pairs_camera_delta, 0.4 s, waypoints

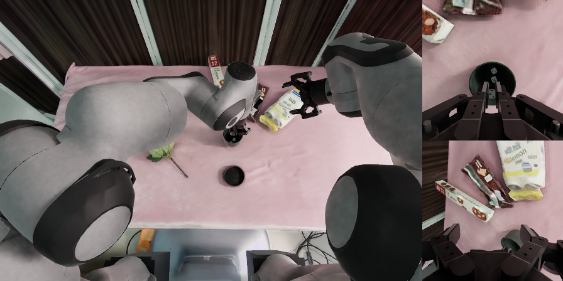R 266 -143 770, -52 1 85, 34 92 20, 85. L 84 -38 841, 3 40 92, 73 61 -29, 10. Camera 857, -3 -40 -91

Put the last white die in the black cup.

R: position x=+0 y=+0 z=+0 grip=+1 | L: position x=+6 y=+6 z=+35 rotation rx=+0.1 ry=-0.1 rz=-0.1 grip=-9
